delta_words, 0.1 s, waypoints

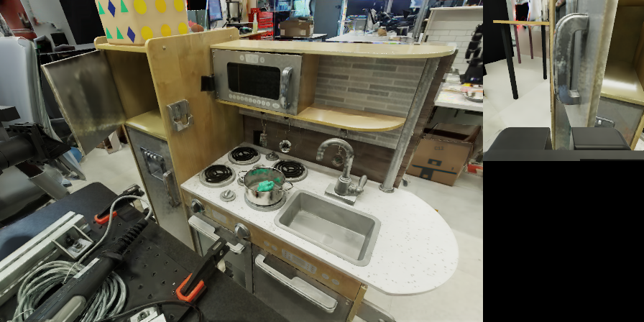R -493 299 558, 25 10 96, 97 -3 -25, 0. Camera 580, -2 54 84, 100 4 0

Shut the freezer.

R right 4 up 8 away 15 tipaway 1 cw 1 tipleft 1
